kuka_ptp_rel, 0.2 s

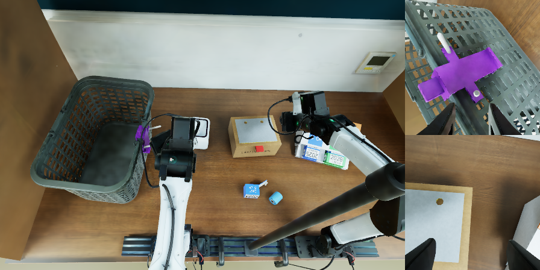R joints 17 89 73 -33 9 6, 416 -147 222, 67 5 -74, 15 -99 6, 61. L joints -4 56 66 -61 -29 64, 249 321 293, 57 46 -68, -58 -36 -73, 29. Camera -119 211 940, 54 -3 -84, 0 -100 4

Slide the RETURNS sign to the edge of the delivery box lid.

R: PTP_REL {A1 1.63, A2 7.43, A3 7.84, A4 -4.94, A5 -0.30, A6 1.78}
R: GRIP(59.8)
L: GRIP(29.1)
